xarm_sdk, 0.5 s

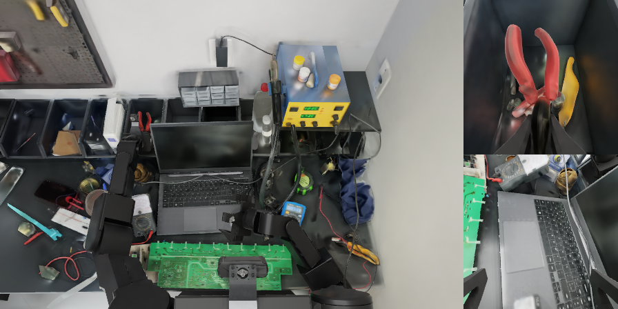R 328 40 154, 36 76 -54, 91 -17 37, 96. L 674 357 90, 74 -3 -68, -5 -100 0, 16. Camera -22 20 1180, 49 -1 -87, -2 -100 0
right.set_servo_cartesian([328.4, 39.5, 153.8, 145.9, -49.0, 106.5])
right.set_gripper_position(816)
left.set_servo_cartesian([673.9, 357.4, 89.7, -179.9, -47.5, -2.8])
left.set_gripper_position(140)

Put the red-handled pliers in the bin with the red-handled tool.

right.set_servo_cartesian([328.1, 39.7, 153.9, 145.9, -48.9, 106.6])
right.set_gripper_position(821)
left.set_servo_cartesian([689.2, 356.1, 47.3, -179.8, -41.3, -2.8])
left.set_gripper_position(3)
